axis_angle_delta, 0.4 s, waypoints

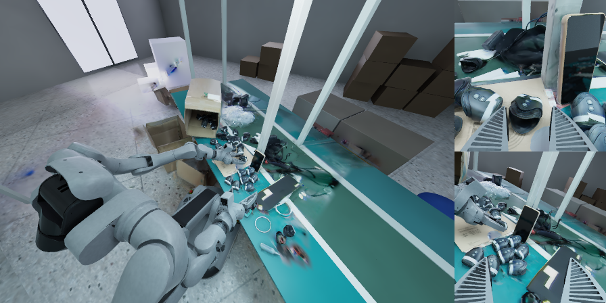R 356 -255 186, 92 1 -40, 14 -94 31, 119. L 659 -107 42, 64 -55 -53, -64 -77 2, 68. Camera -2 -358 871, 59 33 -73, 50 -87 1

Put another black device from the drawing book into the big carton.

left position: 0.5 -0.3 -0.3; rotation: 0.47 -0.88 0.05 0.5; gripper: 6.4
